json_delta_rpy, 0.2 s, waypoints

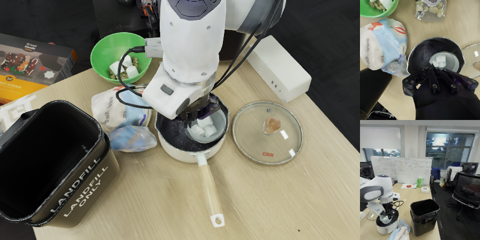R 585 -132 71, 0 0 -100, 19 98 0, 4. Camera 848 -225 632, -43 12 -89, 27 96 0

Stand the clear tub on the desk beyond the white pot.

{"arm": {"position": {"x": -2.7, "y": -9.6, "z": 15.0}, "rotation": {"roll": -0.1, "pitch": 0.1, "yaw": 0.1}, "grip": 0.00}}
